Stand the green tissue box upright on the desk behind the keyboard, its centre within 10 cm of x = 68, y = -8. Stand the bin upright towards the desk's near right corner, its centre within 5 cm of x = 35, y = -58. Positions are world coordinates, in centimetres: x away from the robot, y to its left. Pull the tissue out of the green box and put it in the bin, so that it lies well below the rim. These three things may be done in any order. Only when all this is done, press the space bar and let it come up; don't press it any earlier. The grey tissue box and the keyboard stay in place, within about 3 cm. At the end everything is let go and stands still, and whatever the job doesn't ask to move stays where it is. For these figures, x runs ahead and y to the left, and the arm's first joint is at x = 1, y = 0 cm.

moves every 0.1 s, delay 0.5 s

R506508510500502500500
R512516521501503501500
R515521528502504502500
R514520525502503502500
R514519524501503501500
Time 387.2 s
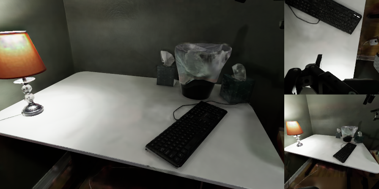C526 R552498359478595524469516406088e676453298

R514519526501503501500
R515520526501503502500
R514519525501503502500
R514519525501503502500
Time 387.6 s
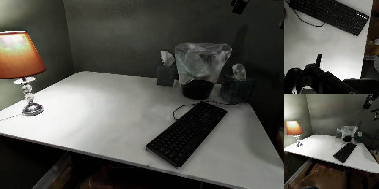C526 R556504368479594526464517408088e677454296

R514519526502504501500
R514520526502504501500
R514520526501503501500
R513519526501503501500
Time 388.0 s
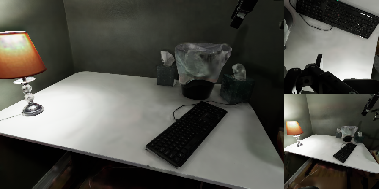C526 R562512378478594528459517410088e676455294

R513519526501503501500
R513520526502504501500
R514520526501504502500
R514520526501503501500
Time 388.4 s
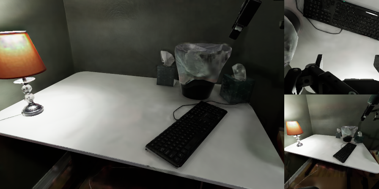C526 R568520388479593531454518413088e674455292

R514520526501503501500
R514519526502504501500
R514520526502503502500
R514520526501503501500e486487520
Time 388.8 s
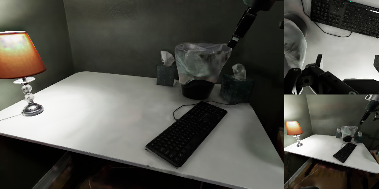C526 R574528398479592533449518416088e670451293

R514520526501503501500
R513518526501504501500
R514518525502504502500
R518519525502504501500
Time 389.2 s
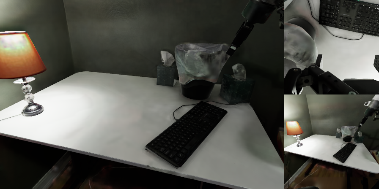C526 R580536409479591536444519419088e663446296

R519519523501503501500
R521518522501505501500
R522516521502507502500
R524516518504512504500
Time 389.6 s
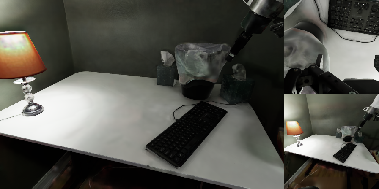C526 R586544419479590538439518423088e657441305

R526516516505515505500
R528516513505516505500
R528515512504516505500
R529513512504516504500
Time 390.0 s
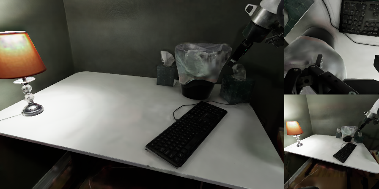C526 R594552428480589541434518428088e650437314

R529512510505516504500
R527512508505514504500
R522510506504512504500
R518507506502509503500
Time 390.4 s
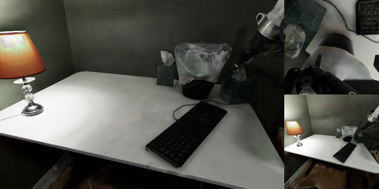C526 R606558434484585550418517445088e640435321

R509503504501505501500
R508503503501504501500
R509504504502505501500
R510505503502505501500
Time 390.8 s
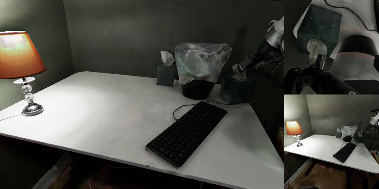C526 R618563438491581558407514466088e631435330

R508504503501504501500
R506502502501503501500
R507502502501503501500
R507504502501503501500
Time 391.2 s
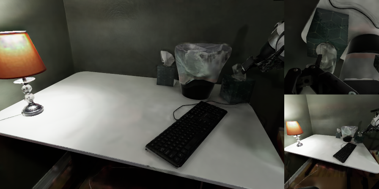C526 R622565440494580560404512474088e630435334

R507504503501503501500
R504501503
hold
hold
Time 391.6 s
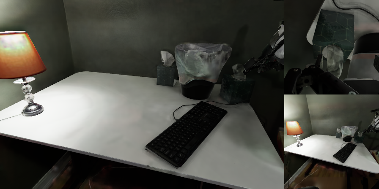C526 R626566441496579562403511480088e630436338

hold
hold
R499506513
R499513525502500499500
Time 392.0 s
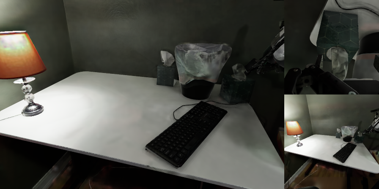C526 R628567442497578562402510483088e630437341

R498519535
R498519533503500499500
R499508519
R499505516501500500492
R498506515500500500492
R497508521500499501493
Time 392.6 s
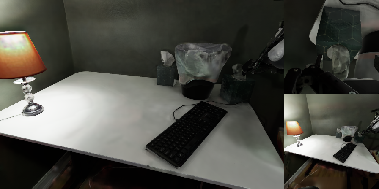C526 R627570448498577563402510483088e629439347

R499507513
R499503509500499501490
R499502508500500501491
R497503510500500501492
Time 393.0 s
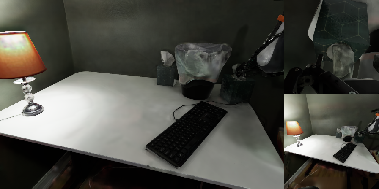C526 R626574456498576565402511484083e629443359

R499504509
R499503507
R498502507500499501500
R499503507
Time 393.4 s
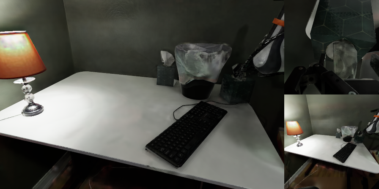C526 R626576462497576565402510483074e629446363

R500503506
R500502504499500500460
R498501501499499500460
R500501500500500500460
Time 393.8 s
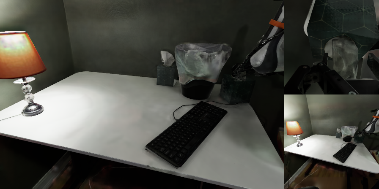C526 R625577465496576565402510483070e629447365

R501500500500500500460
R501500500500500500460
R500501500500500500461
R501502499499500500464
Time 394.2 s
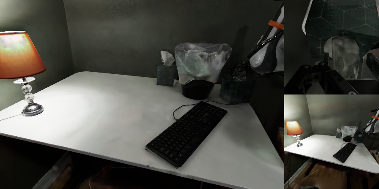C526 R624577467495576565402509482063e629448367

R501502499499500500464
R500502499499500500464
R500502499
R501502499
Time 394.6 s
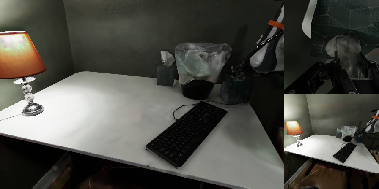C526 R624577467495576565402509482035e629448367

R501502499
R500502499
R500502499
R500502499
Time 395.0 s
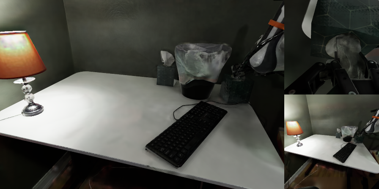C526 R624577467495576565402509482035e629448366

R501502499
R501502499
R500502499
R500502499
R500502499
R500502499
R501496498500502498490
R501489498501504496490
R494485486500503496490
R487483477
R489490468497499500490
R490492469496498501490
R487495470495497501490
R485494469496497502490
R484493469496496502490
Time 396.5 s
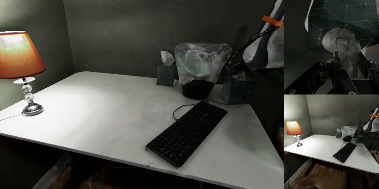C526 R622573464500576565402513485035e625445362

R484491471496496503490
R482485475496497502490
R481481478495498500490
R476473482495499499490
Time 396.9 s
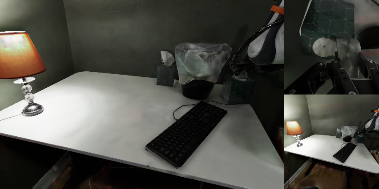C526 R617571452497580561402511481035e625440350

R473467486494500498490
R473463490494500497490
R472462492493500497490
R472461502493499498490
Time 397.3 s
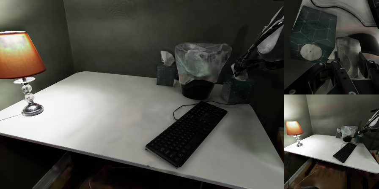C526 R610567440492583555403507476035e626436335

R475463511492499497490
R483472523489499496490
R487480527487499495490
R492487532488499496490
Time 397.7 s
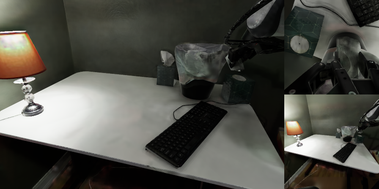C526 R599553434494587548404507474034e620435314

R493489533490499496490
R494490532491499496490
R495490533490499496490
R495490534490499497490
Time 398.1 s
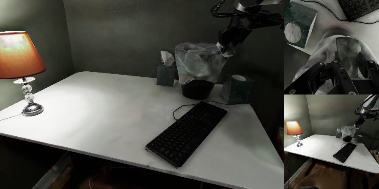C526 R589540439497593536405508471034e618436310

R496491534490499497490
R497494520495500498490
R497494517495500498490
R497493516495499497490
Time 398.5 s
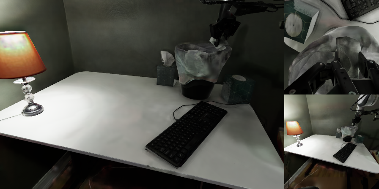C526 R587536451502598521406509468034e620435329

R496492522494499497490
R498496516497500499490
R498497509498500499490
R498495507498500498490
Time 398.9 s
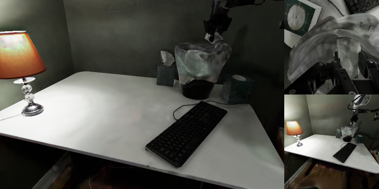C526 R586534463505599510406508466034e623439348

R498495511497500499490
R499498512497500499490
R500498509
R498496507498499499490
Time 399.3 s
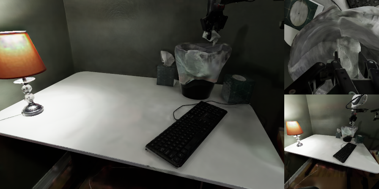C526 R585532469507600504407508465034e625443358

R499496507
R499497508498499499490
R500499506
R499499502
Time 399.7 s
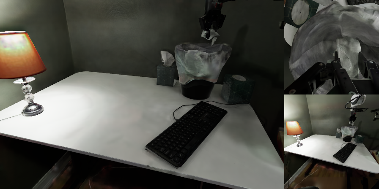C526 R584531472509600500407508464034e625446363

hold
hold
hold
hold
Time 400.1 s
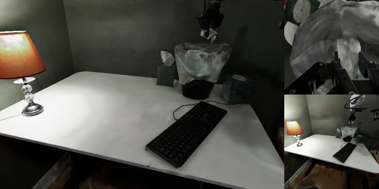C526 R584530475510599497407508463034e624448366

hold
hold
hold
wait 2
R499511507
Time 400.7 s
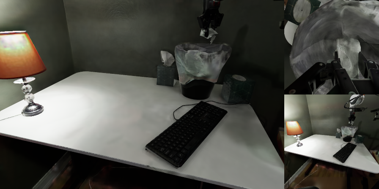C526 R584530475510599497407508463034e624449368

R497523514
R496532519
R496530520
R497525517
R497526515
R497530513
R498531512
R498531509
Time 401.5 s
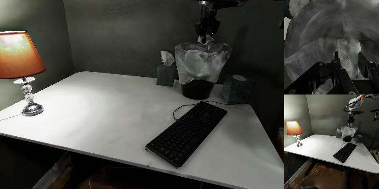C526 R583540480510599497408508463034e624453373

R498531506
R499532504
R499532502
R500532501
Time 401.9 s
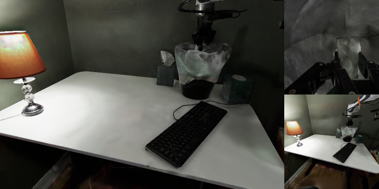C526 R582552485510599497408508463034e623459380

R499533501
R500530501
R500525502
R500519501
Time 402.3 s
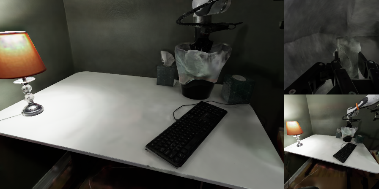C526 R581565487510599497408508463034e622464384

R499510501
R499509501
R500509501
R500511501
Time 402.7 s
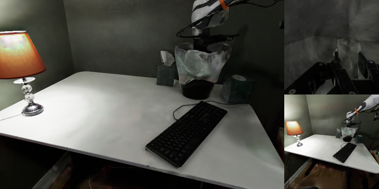C526 R581578487510599497408508463034e621468387

R499510501
R499507501
R499507501
R500509501
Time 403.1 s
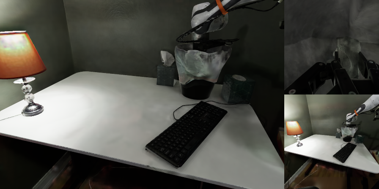C526 R581582487510599497408509463034e621470388

R500508501
R500507501500501500538
R501506501500501500538
R501505501500500500538
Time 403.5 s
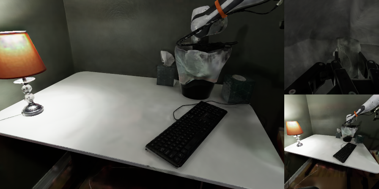C526 R581586487510599497408509463034e621471389

R500501502500500501530
R499499501500500501521
R499500500500500501512
hold
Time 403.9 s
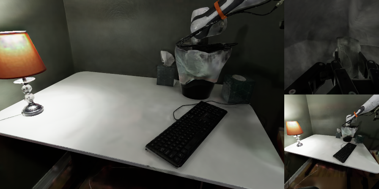C526 R581587487510599497407509463038e621472390

hold
hold
hold
hold
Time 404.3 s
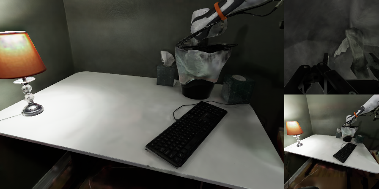C526 R581588487510599497407508463071e621472390

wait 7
R501477498
R501454496
R502437493
R501441491
R501450493
R502449494
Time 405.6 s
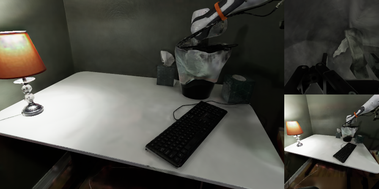C526 R581587487509600498407508463073e621471389

R502444492
R502444490
R502457482
R503467474500501500500
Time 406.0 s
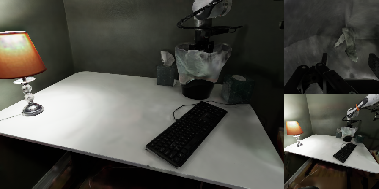C526 R581564485509600498407508463073e621462382

R503483466
R504492464502501500500
R503500465
R503502465502501500500
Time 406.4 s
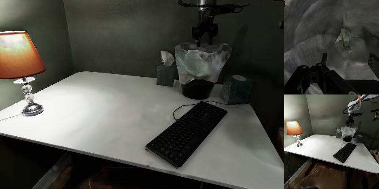C526 R582542482509600498407508463073e621454374

R503501465502501500500
R503500465502502501500
R504501464
R504500465502501500500
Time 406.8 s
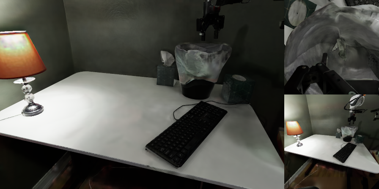C526 R583535469509600499407508464073e622445361

R504502466
R504503465502501501500
R510507469503501502500
R516510472504502501500
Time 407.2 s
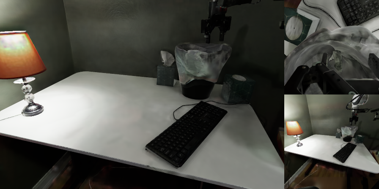C526 R584535455509600500406508466073e622439347

R521516480508504502500
R522519488512506504500
R527522497514507505500
R527523500512506504500
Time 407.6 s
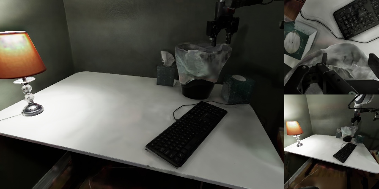C526 R586536441508600503406509467073e621435332

R525522505511505503500
R525521505510505503500
R526521505511506503500
R526521505511506503500
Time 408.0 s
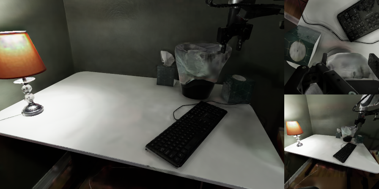C526 R595543435505599515404509475073e621435319

R525522505511505503500
R525523506510505503500
R525522506510505503500
R525522506510506503500
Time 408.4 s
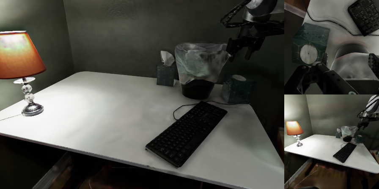C526 R605552436502595530402507484073e622435316

R525521507511506503500
R525521508511505503500
R514512506507502502500
R513508507503501501495
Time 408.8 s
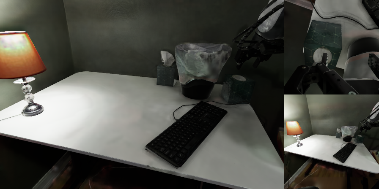C526 R616561438501590544400504493073e623435323

R513504509502501501495
R518507509
R510507506
R507502506501500500500
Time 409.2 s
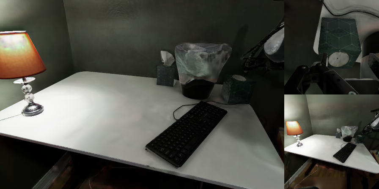C526 R627569441501582557400500501073e626436338

R506501506
R509503505
R508503506501500501500
R506501505
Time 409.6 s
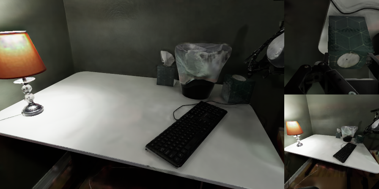C526 R633572443501581559400499502067e631438346

R505502504
R505503504
R505502505
R503502503
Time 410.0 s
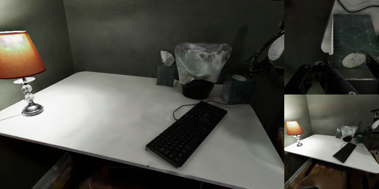C526 R636573445501580560400499503067e633439349

hold
hold
hold
hold
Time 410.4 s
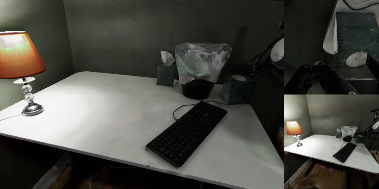C526 R638574447501580560400499503067e635440350

R499502512501503499493
R499504524502506497493
R497507532501506496492
R498507531501506496500
R503507528501506496500
R501509524501505497500
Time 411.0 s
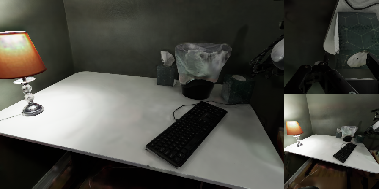C526 R639574448501580561400499504067e636441352

R499507515
R503507509500500500500
R504509505500498502500
R501511506500498503500
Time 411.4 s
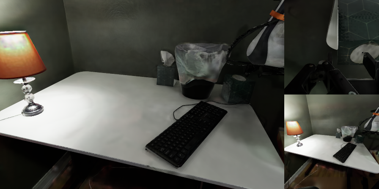C526 R638576459510578562401503512057e632445361

R502507504
R500504504500499501495
R497504504500499501495
R500507504500499502500
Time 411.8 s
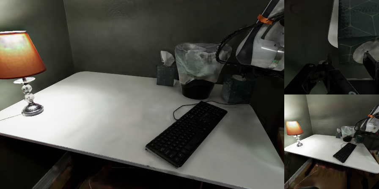C526 R638579465513578562401504515057e630449368

R501507504
R500506504501499502500
R500504503
R499502502500499501460e498501502
